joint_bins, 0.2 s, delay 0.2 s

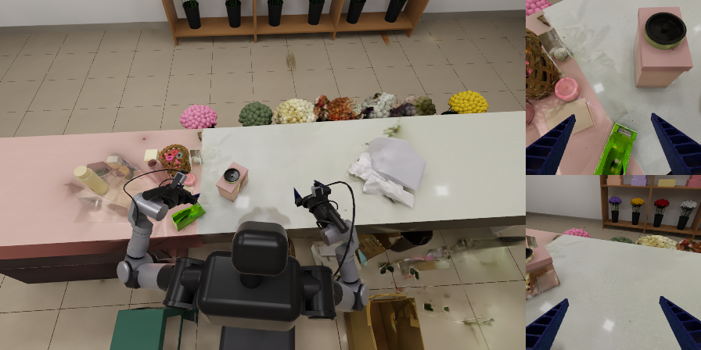R joints -8 -36 -14 -140 -50 60 -90, 456 -204 235, 87 42 -26, 44 -90 2, 103. L joints -11 56 30 -126 71 89 92, 412 331 202, 66 -27 -71, -41 -91 -4, 91. Camera -113 -43 1298, 50 3 -87, 7 -100 0

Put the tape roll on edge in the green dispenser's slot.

114 132 143 132 135 132 131 255 132 139 127 135 140 127 139 222
